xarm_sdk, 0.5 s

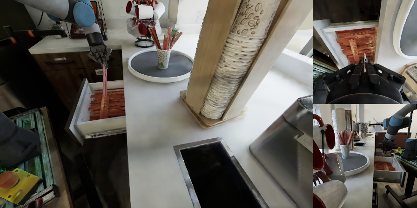R 461 147 79, -5 -46 -89, 85 -48 20, 5. Camera 271 -527 403, 47 56 -68, 78 -63 2
arm.set_servo_cartesian([461.0, 147.0, 79.2, 167.4, 24.4, 55.2])
arm.set_gripper_position(47)

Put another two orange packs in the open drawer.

arm.set_servo_cartesian([460.5, 146.5, -66.0, 167.2, 24.2, 55.1])
arm.set_gripper_position(0)
